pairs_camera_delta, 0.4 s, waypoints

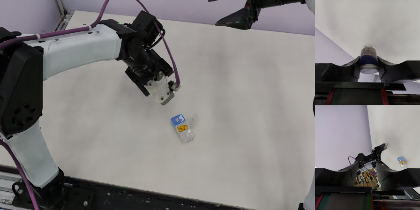R 150 -236 631, -83 -5 55, 37 69 62, 58. L -20 -97 773, 36 30 89, -74 67 7, 50. Camera 699, -1 -55 -84

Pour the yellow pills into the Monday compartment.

R: position x=+0 y=-1 z=-2 rotation rx=+0.1 ry=-0.8 rz=-0.1 grip=-1 | L: position x=-14 y=+12 z=+21 rotation rx=-9.5 ry=-13.4 rz=+3.7 grip=-43
